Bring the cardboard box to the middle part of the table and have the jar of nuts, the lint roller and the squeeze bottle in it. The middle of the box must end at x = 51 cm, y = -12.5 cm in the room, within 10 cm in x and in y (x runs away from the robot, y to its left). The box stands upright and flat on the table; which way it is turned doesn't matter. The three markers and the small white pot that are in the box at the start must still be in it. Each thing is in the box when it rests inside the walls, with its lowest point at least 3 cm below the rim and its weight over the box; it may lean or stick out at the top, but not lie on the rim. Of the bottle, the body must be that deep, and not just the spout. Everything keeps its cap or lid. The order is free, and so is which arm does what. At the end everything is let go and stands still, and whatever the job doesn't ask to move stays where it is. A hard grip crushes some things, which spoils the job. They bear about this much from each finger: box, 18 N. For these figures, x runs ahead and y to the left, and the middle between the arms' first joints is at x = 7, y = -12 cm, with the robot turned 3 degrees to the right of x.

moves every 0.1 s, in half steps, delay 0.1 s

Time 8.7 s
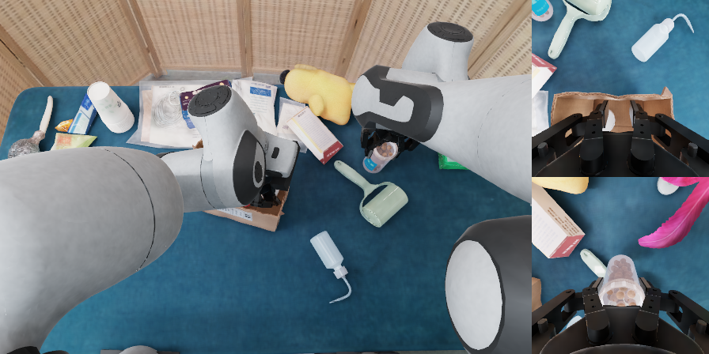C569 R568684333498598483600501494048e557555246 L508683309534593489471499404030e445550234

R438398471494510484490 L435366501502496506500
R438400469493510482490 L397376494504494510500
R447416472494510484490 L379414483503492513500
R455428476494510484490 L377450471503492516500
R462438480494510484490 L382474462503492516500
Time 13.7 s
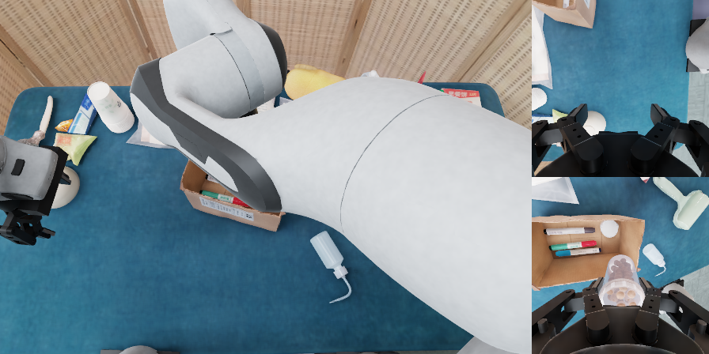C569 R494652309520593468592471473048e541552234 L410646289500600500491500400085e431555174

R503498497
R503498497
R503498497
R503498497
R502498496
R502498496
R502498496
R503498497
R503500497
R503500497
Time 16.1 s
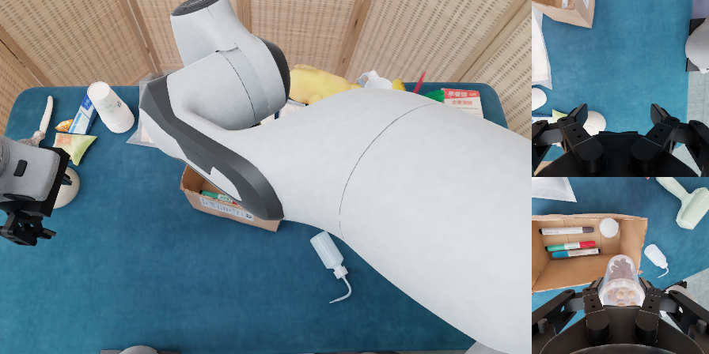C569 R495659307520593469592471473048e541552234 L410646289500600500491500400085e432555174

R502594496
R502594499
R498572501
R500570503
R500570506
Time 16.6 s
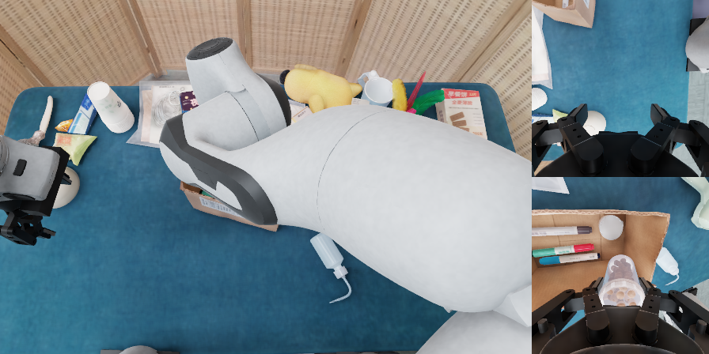C569 R496674304520593468592471473048e540554238 L410646289500600500491500400085e432555174

R499574508
R501580510
R502572511
R502562511
R501548513
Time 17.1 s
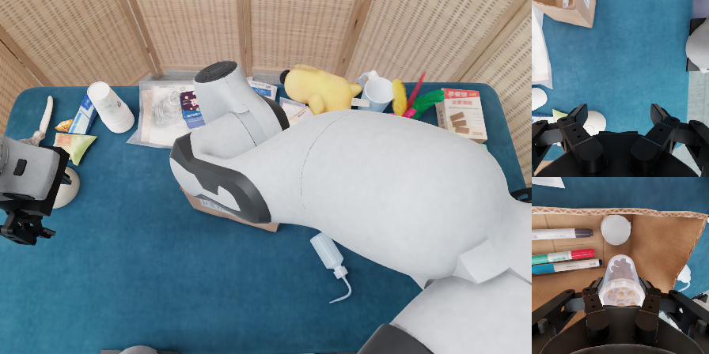C569 R497686304519593468592472473048e537556242 L410646289500600500491500400085e432555174

R501538513
R500528516502500496514
R502520514502500496514
R502516514502500496514
R500512516503498497508
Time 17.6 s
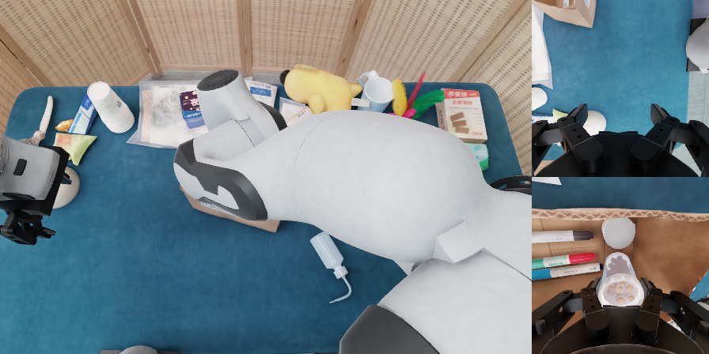C569 R497690303519593467592472473058e536558245 L410646289500600500491500400085e432555174

R500512516
R500512516
R502512514
R499512511
R498508510
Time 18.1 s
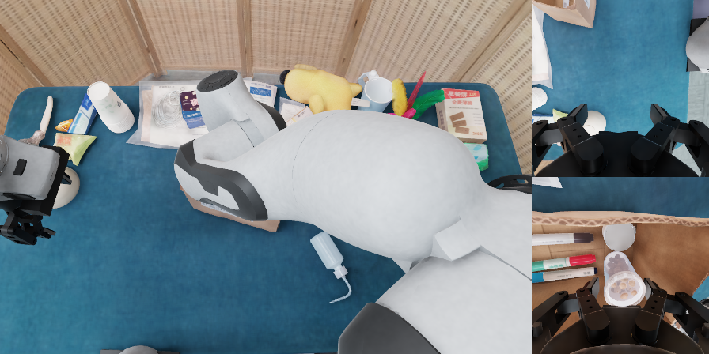C569 R497691304520593468592471474062e536558245 L410646289500600500491500400085e432555174

R498504507
R498500504
R492470509
R488442516
R488406516
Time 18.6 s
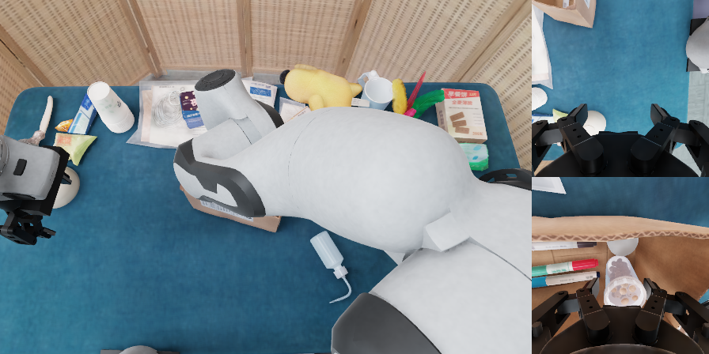C569 R496691307520593469592471474062e536559246 L410646289500600500491500400085e432555174

R492378509
R517360504497494500500
R541354499494488502500
R570390498490478506490
R592430500485470507490
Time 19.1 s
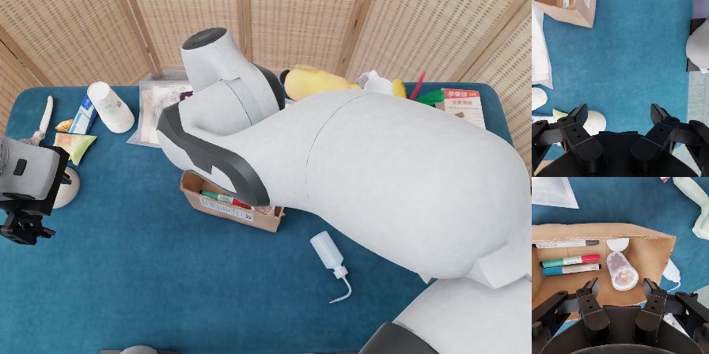C569 R496672312521593470592471475060e538556242 L410646289500600500491500400085e432555174

R605464502484464509492
R580486494485472507500
R580492492485470507500
R583492489485466507500
R593490491484462509500
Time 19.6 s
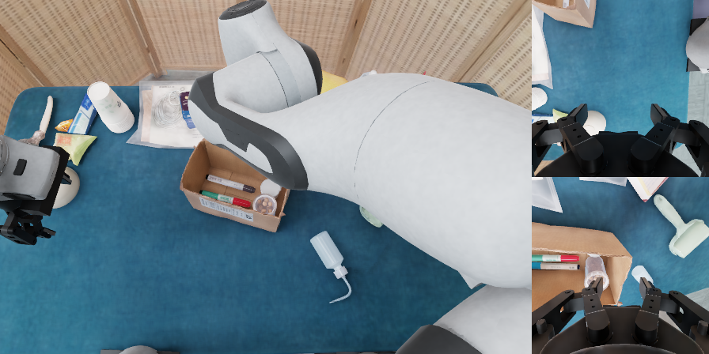C569 R511667316522592468596474491051e543554240 L410646289500600500491500400085e432555174

R573488487487472509500
R576492487485470510500
R580496489485466510500
R589498489485462510500
R593508491484460512500
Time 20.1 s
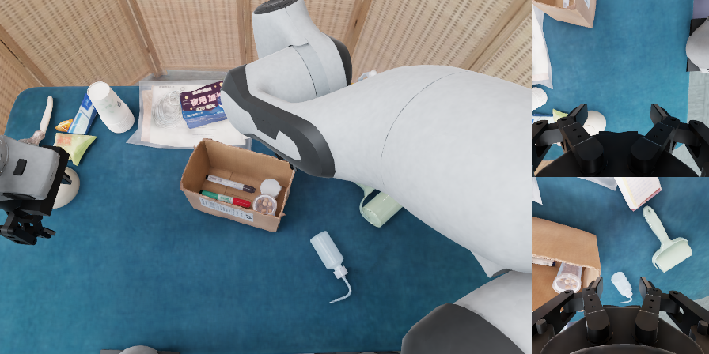C569 R525668319525591466597478510051e546554241 L410646289500600500491500400085e432555174

R593518494482460513500
R585526495483460514500
R581540499485460513500
R576552503485460513500
R572558501485460513500
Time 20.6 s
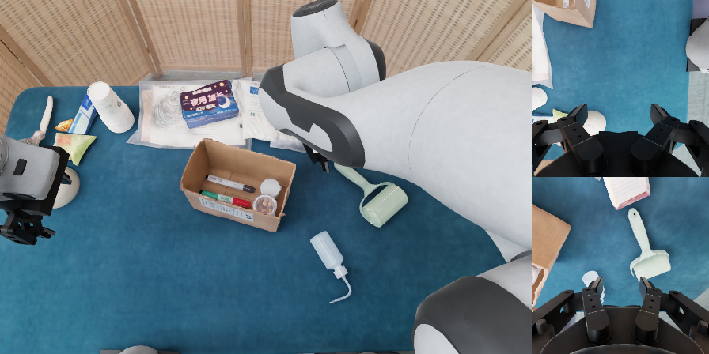C569 R542672321528589464593484533051e549554243 L410646289500600500491500400085e432555174

R567562501485460513500
R561560500485464513500
R551554498486468512500
R543544497488472510500
R531532497492476509500
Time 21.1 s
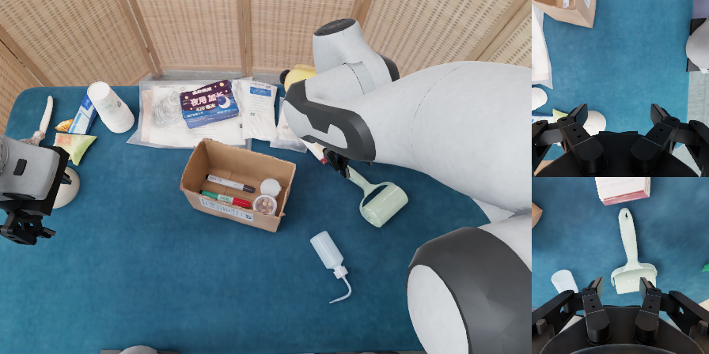C569 R554683323530588463586492551051e550558249 L410646289500600500491500400085e432555174

R526524496494480508500
R521518497494482508500
R520516496495484507500
R519514494495486507500
R519514494495488507500
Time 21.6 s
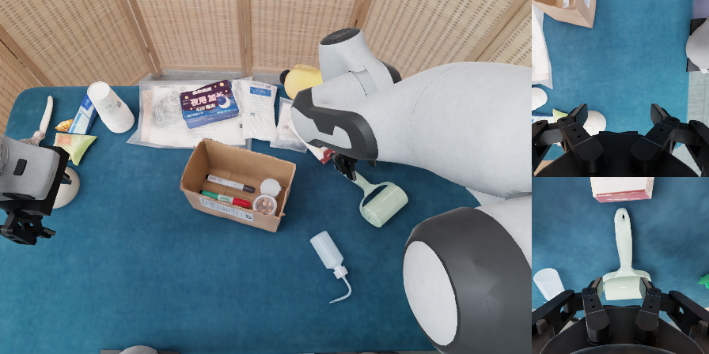C569 R558688324531587463581496559051e551560253 L410646289500600500491500400085e432555174

R520514493494488505500
R520512493494488505500
R516510494495490504500
R510504494497492505500
R508500493497492505500
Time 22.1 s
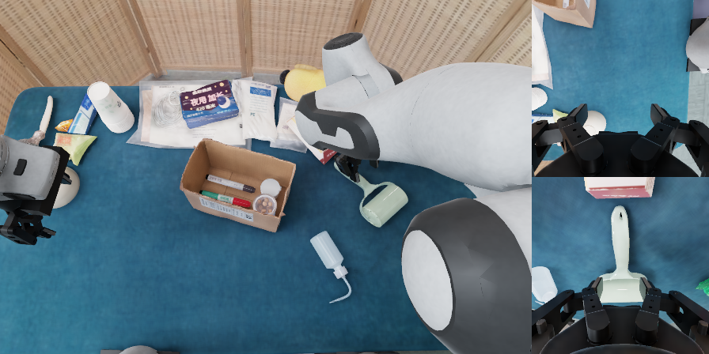C569 R560691324532587463579498562051e551561254 L410646289500600500491500400085e432555174

R506498495497494505500
R506496495498494504500
R506496495498494504500
R505496493498496504500
R503496492
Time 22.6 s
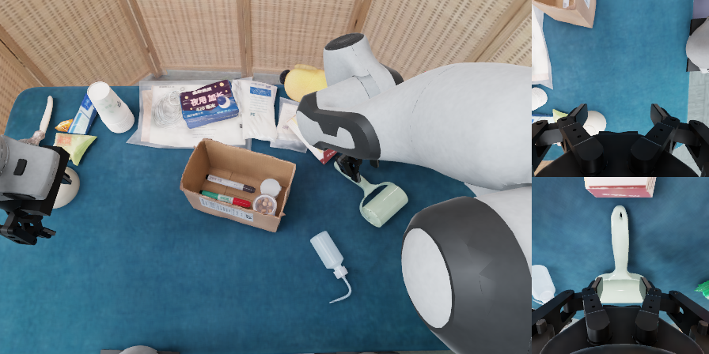C569 R561691324532587463577499564051e551561255 L410646289500600500491500400085e432555174

R499496493
R496498493
R496496493
R496496493
R496496495
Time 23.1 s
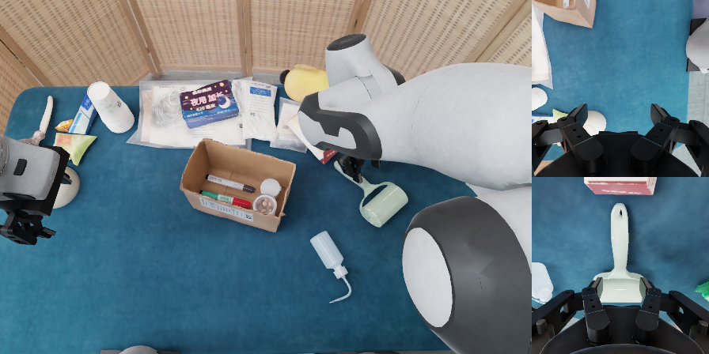C569 R561691324532587463576500565051e552561254 L410646289500600500491500400085e432555174

R495496497
R496498498
hold
hold
hold
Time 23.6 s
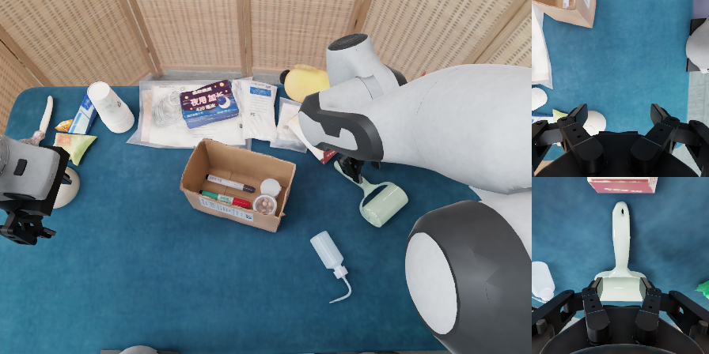C569 R561690323531587463577500564051e552560254 L410646289500600500491500400085e432555174

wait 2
R500532500
R501562502
R501560502
R504570502
R505574506497500497500
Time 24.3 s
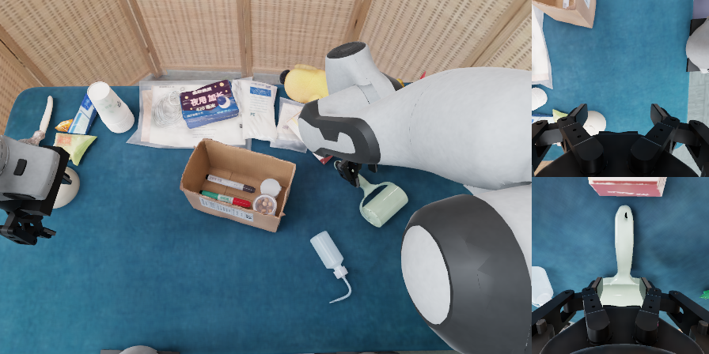C569 R560696323530588463576501565051e552561255 L410646289500600500491500400085e432555174

R507564508
R508552509
R508538512
R507530515
R507520515503502495460
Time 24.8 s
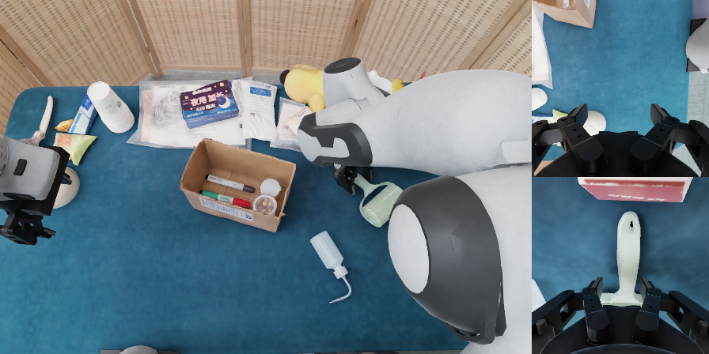C569 R560705321529588462576503565051e551565260 L410646289500600500491500400085e432555174

R507516515502502493460
R507512515502502493460
R509512513502502493461
R509512513502502493470
R509512513502502493476
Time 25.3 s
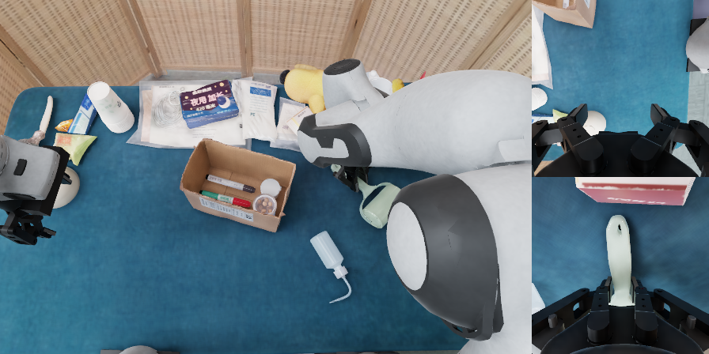C569 R560705322529588463576503565024e551566261 L410646289500600500491500400085e432555174

R509512513500502494476
R506512510500500494476
R505512506
R505512503
R503512500
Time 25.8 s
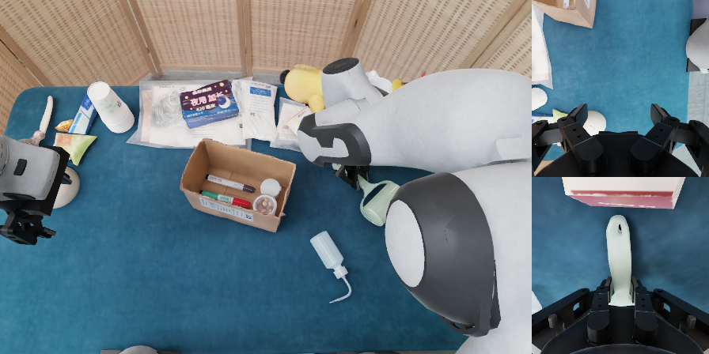C569 R561705323531588464576500565024e551566261 L410646289500600500491500400085e432555174

R502512499
R499484498
R497454497500502500490
R486418499507508502490
R473384497515512503490
R455354491526520506490
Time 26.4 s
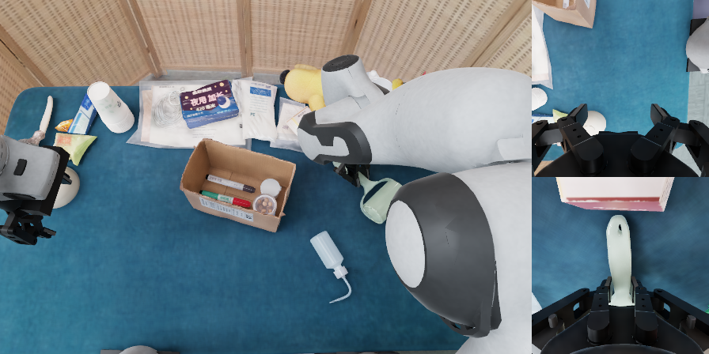C569 R561703325531588465577498564024e551565260 L410646289500600500491500400085e432555174

R440340480533524511490
R450374467525520510490
R446380459526520512490
R442384458532524512490
R432378464539528514490
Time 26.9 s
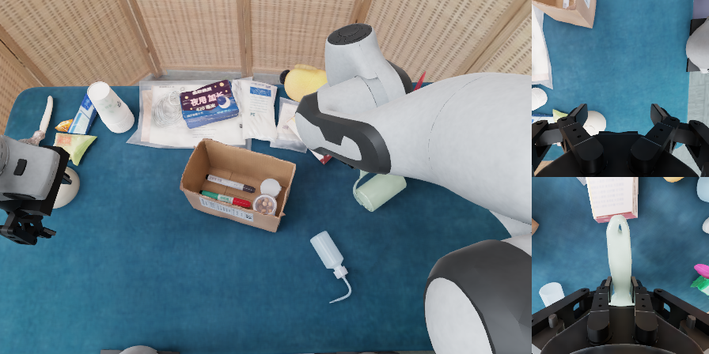C569 R554682328526594478584489553024e552555244 L410646289500600500491500400085e432555174

R427366465542528514490
R423362463543528516490
R422364462543528516490
R418378460546528516490
R415392460544528515490
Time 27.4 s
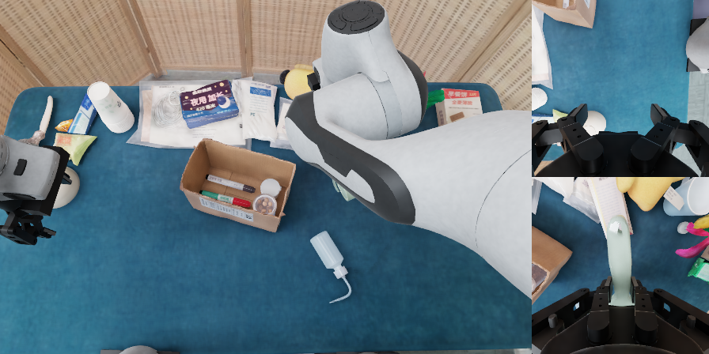C569 R541661329518598500593483533024e553548224 L410646289500600500491500400085e432555174

R412412460542528514490
R411428461539526514490
R432448464532520512490
R433460468530520511490
R431464472532520509490
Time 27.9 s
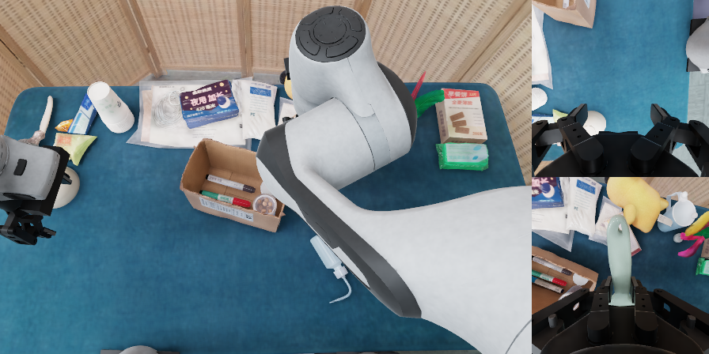C569 R525647328513597522598484513024e553546209 L410646289500600500491500400085e432555174

R438470474529518506490
R431476475531518505490
R427480476531518505490
R434482478530518504490
R432484480531520505490
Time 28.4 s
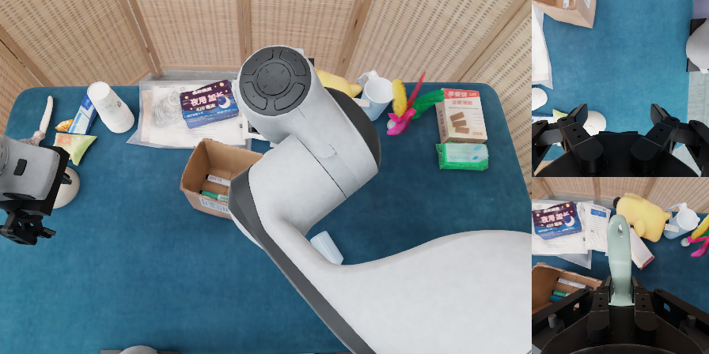C569 R509644327512592537599488498024e551546205 L410646289500600500491500400085e432555174

R432484485532520504490
R437486488531520505490
R437490491528520505490
R442492494525518505490
R448490501524516503490
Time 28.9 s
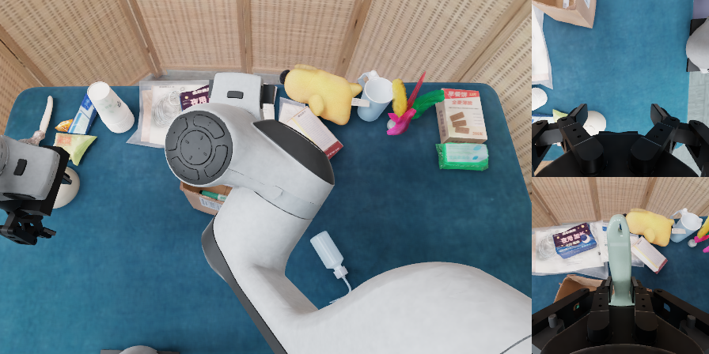C569 R494643324514585551598493484024e548547204 L410646289500600500491500400085e432555174

R456488504521514503490
R468488506515510503490
R480488507513510499490
R485488507511508498490
R490488506510508496490
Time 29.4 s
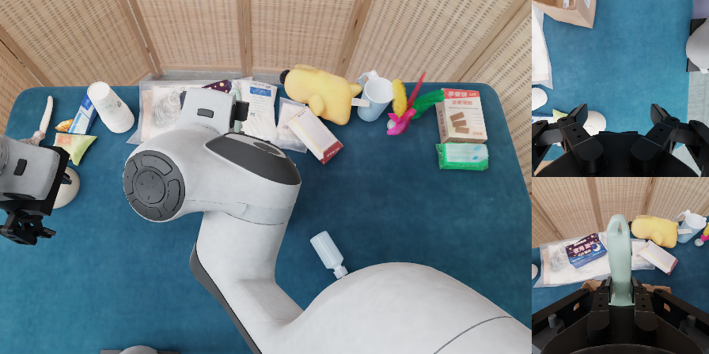C569 R484643324515579559597499477024e545547206 L410646289500600500491500400085e432555174

R491488502509508498490
R494488502509508498490
R494488502509508495490
R497488503509508495490
R501488502506506495490
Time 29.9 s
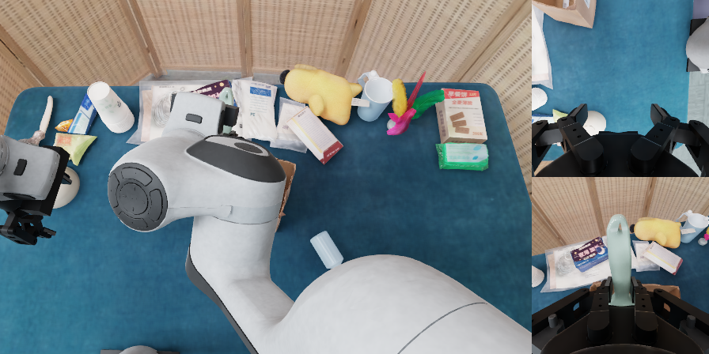C569 R480644324515577562597502475024e544547208 L410646289500600500491500400085e432555174

R507488502505506493490
R511486504505504493490
R514486504505504493490
R514488501503504495490
R514488501503504495490
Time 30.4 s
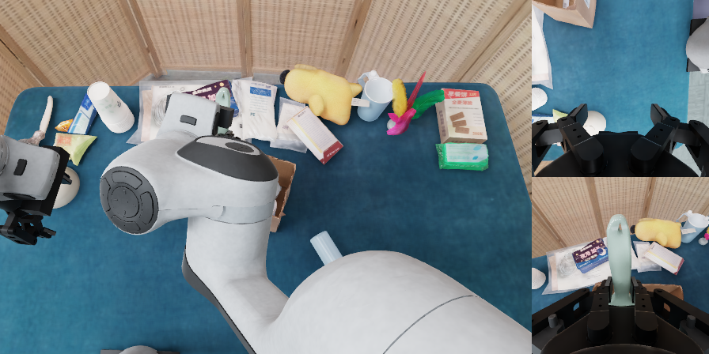C569 R479643324516576563596502473024e543547209 L410646289500600500491500400085e432555174

R511488501503502495490
R509490498
R506492498
R506494498
R506494498
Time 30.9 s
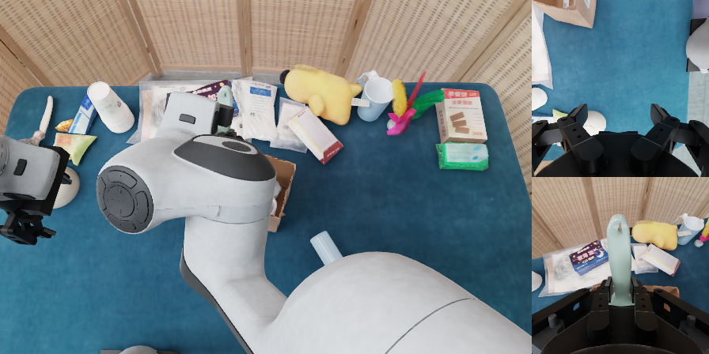C569 R480643325518576563596500472024e543547209 L410646289500600500491500400085e432555174

R506496498
R503500497
R503502497
R503504497
R503504497
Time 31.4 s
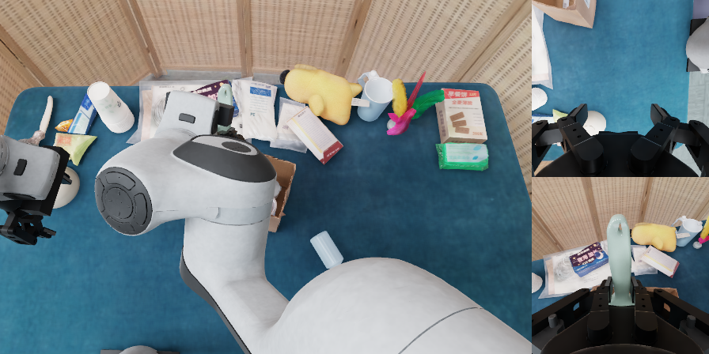C569 R480641325518575564596500472024e543547208 L410646289500600500491500400085e432555174

R502504499
hold
hold
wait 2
R498528501
R497558503503500500490
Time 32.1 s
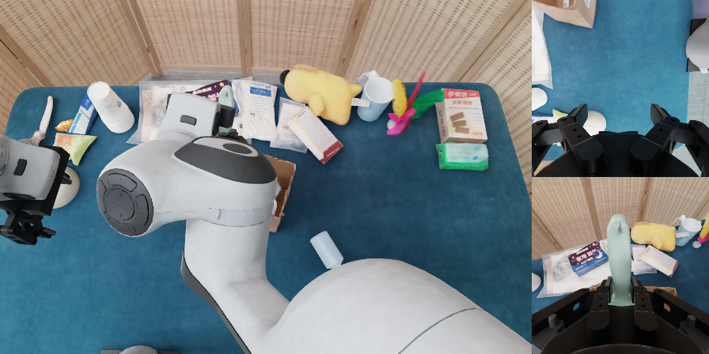C569 R481642324519575564596500472024e543547208 L410646289500600500491500400085e432555174

R497560503
R490582504501500502490
R487592506
R484592509501500504490
R485602507
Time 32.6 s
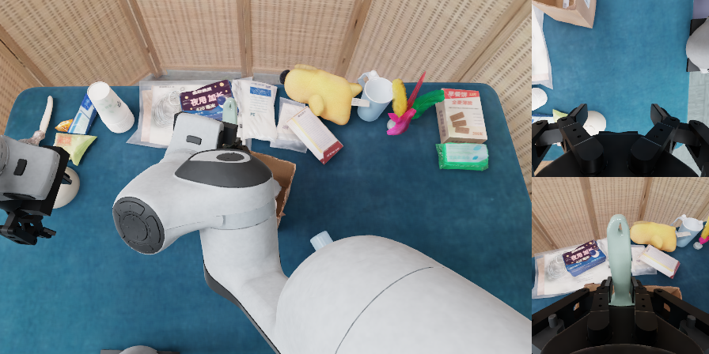C569 R482652324520571567596498473024e543547214 L410646289500600500491500400085e432555174

R485606507498502504490
R485590507
R485590507
R482588510500504503490
R481576511
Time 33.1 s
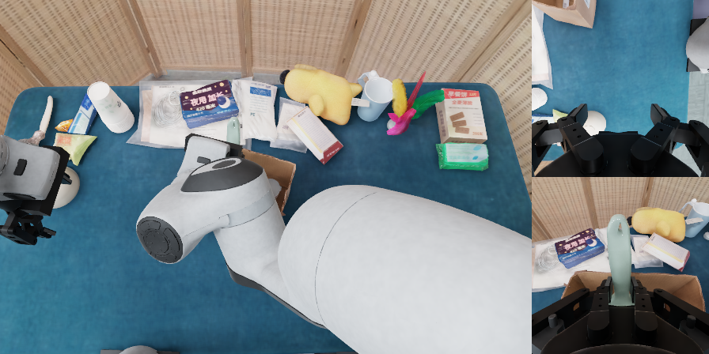C569 R483668324520571568596499473024e543550228 L410646289500600500491500400085e432555174

R478568508
R478556508
R481544509
R484530509498502501522
R485522510498502501522
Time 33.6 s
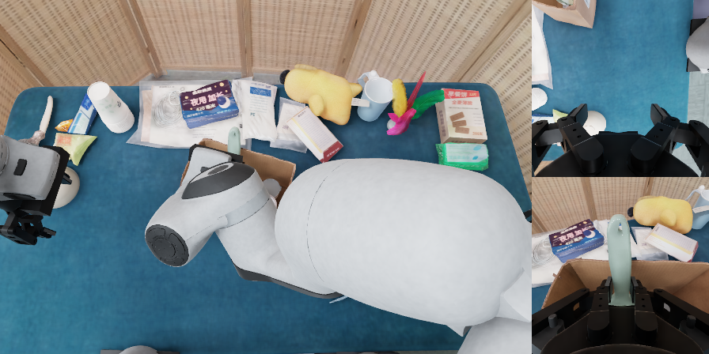C569 R482677324519571568596500473024e543553238 L410646289500600500491500400085e432555174

R487516509500502500522
R487514509500502500515
R488516505500502500506
R488516505
R490516504
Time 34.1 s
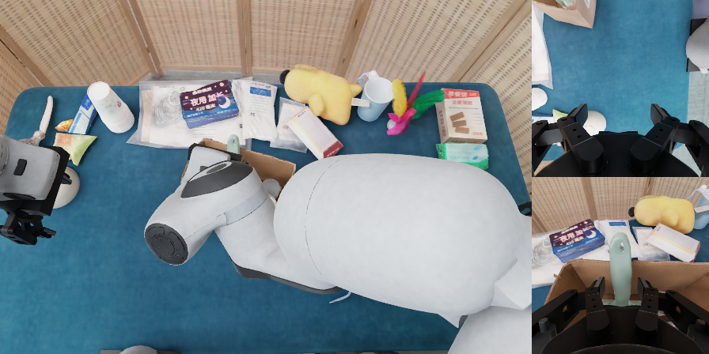C569 R481678325519571568596500473046e543554240 L410646289500600500491500400085e432555174

R491512502
R496508501
hold
hold
R503496500
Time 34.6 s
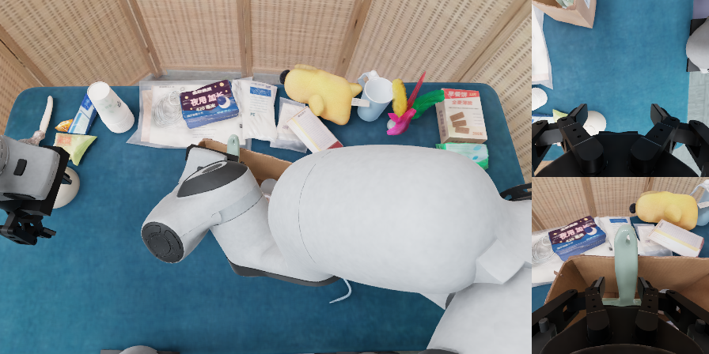C569 R480680326520571567596500472046e542555242 L410646289500600500491500400085e432555174

R497472484
R492448467
R491420444498498501500
R495400425494494500500
R521408421484482500520
R548426427479472500520
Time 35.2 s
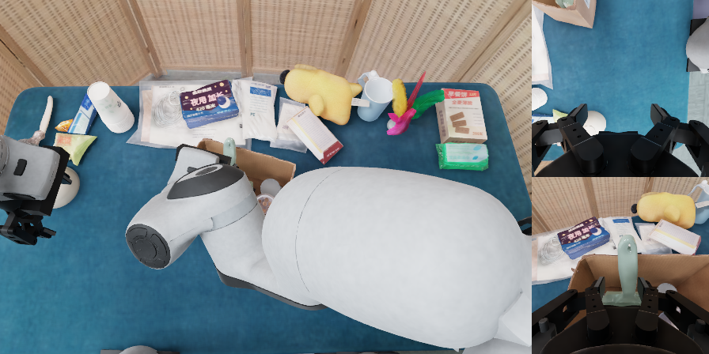C569 R476673320517574565596501473047e542552234 L410646289500600500491500400085e432555174

R574452441473464499517
R590472454470462502508
R589482460469462503500
R581486459468460506500
R568486457470458508500
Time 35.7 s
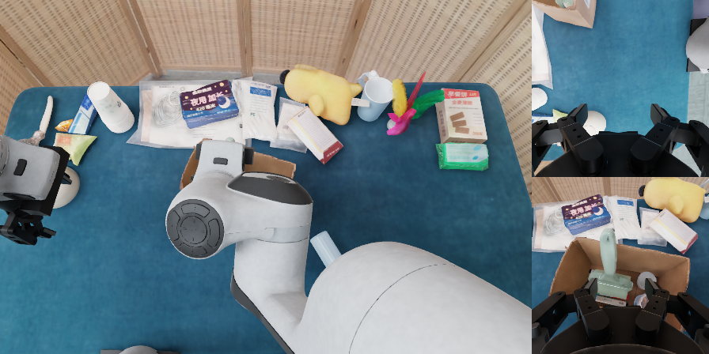C569 R486667312505586550600499492066e545547212 L410646289500600500491500400085e432555174

R561484455471456509500
R559484455469456511500
R559482455469456511500
R561484455469456511500
R560486453468456512500
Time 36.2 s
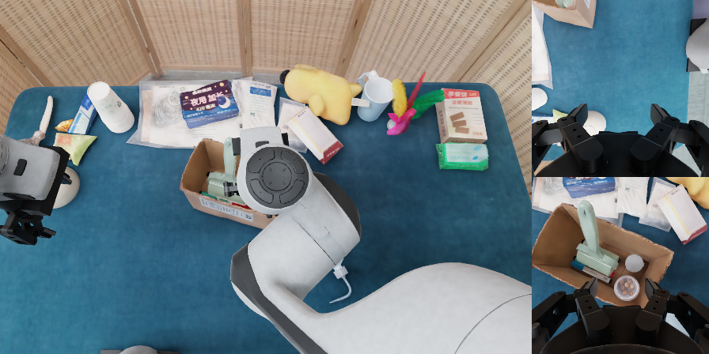C569 R498667306493596528599503515066e555546207 L410646289500600500491500400085e432555174

R563492451469458513500
R566498448468458515500
R567510450471462515500
R566520451473464515500
R557524456481470514500
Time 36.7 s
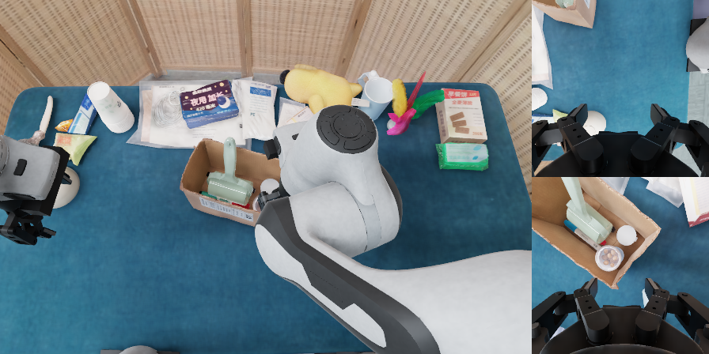C569 R512669298486599502593512536066e564546206 L410646289500600500491500400085e432555174

R551534458485476513500
R550544460491482514500
R550554460492484512500
R548560464496490511500
R542558472501494510500
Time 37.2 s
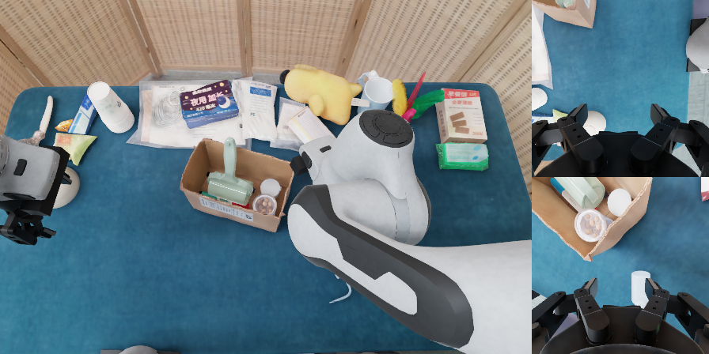C569 R524678290484598488587519545066e567546207 L410646289500600500491500400085e432555174

R535552483505496509500
R528546489507496508500
R522536494507498508500
R517528498507498508500
R516522500508500509500
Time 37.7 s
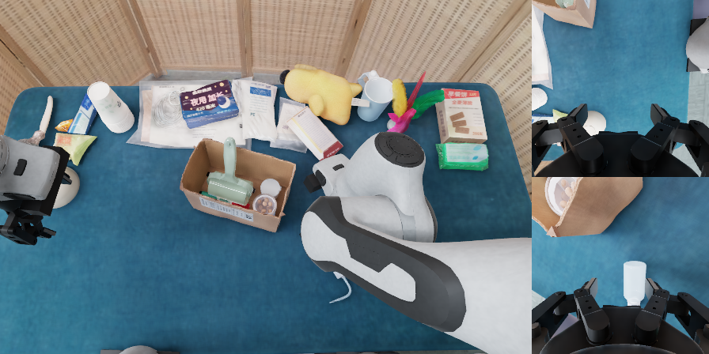C569 R531687285484598486586521546066e566546211 L410646289500600500491500400085e432555174

R513520502508500509500
R513518502509500508500
R513516502508498506500
R511516501508498506500
R510516502508498506500
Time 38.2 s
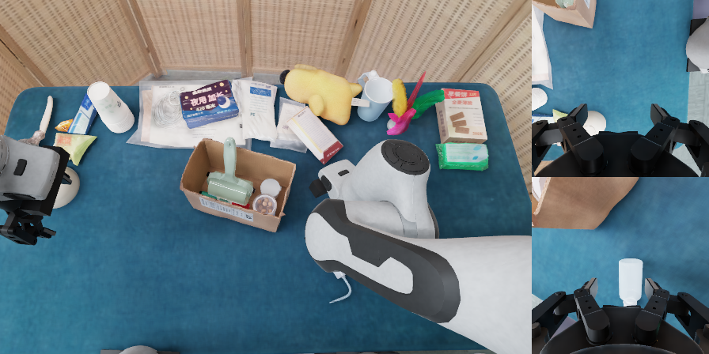C569 R533690284483598486586522546066e565546213 L410646289500600500491500400085e432555174

R507512505508500506500
R504508505508500506500
R501504507508500506500
R501502507508500506500
R499500508508500506500
